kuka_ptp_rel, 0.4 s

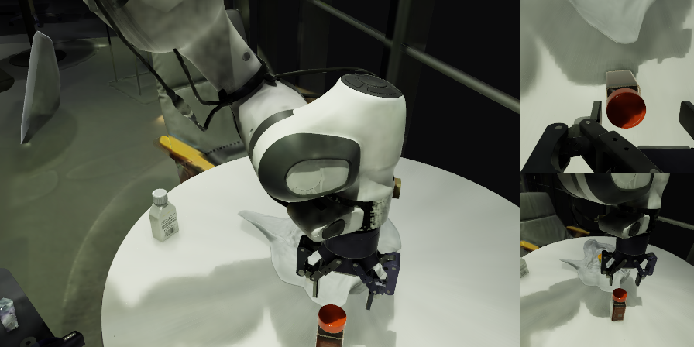R joints 23 23 -36 -127 23 145 120, 537 -127 135, 2 1 -100, 51 -86 1, 72. Camera 134 -377 648, 58 62 -53, 73 -68 0

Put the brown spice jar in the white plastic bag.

PTP_REL {A1 -0.36, A2 0.06, A3 0.39, A4 0.06, A5 -0.18, A6 0.07, A7 0.12}
GRIP(72.4)
